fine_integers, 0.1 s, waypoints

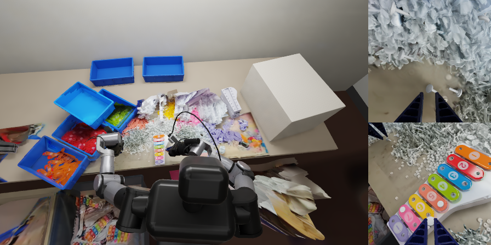R 375 150 105, 21 74 -63, 81 -49 -31, 10. L 373 483 26, 10 8 -99, 96 -28 7, 16. Camera -49 38 1284, 48 0 -88, 4 -100 2
37501,15010,10474,-21447,-10129,-7429,953,37303,48323,2633,-25010,-18896,-1948,1622

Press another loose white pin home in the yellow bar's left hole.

36313,19464,8974,-19399,-12403,-9577,0,37303,48323,2833,-22548,-22244,-1130,1702
